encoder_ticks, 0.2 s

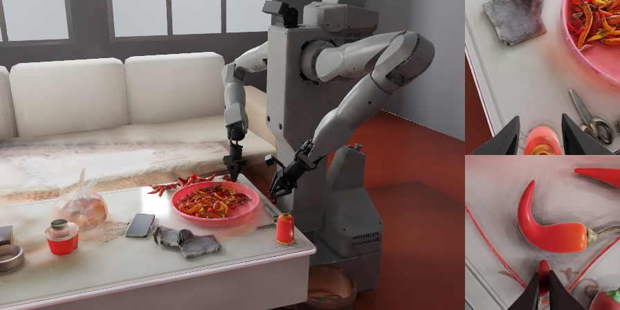R joints -31 -68 91 126 -62 -36 -22, 256 -162 19, 19 32 -93, 76 -65 -6, 9. L joints 6 109 -62 -135 77 -3 -15, 309 368 183, 57 -28 -77, -42 -91 1, 38. Camera 969 1758 886, -32 -88 -34, -94 34 0
1691,1271,3080,3481,1339,1639,1793,9,2115,3283,1344,509,2920,2017,1879,38

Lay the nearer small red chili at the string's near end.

1694,1271,3077,3482,1336,1641,1788,25,2115,3283,1344,509,2920,2017,1879,38
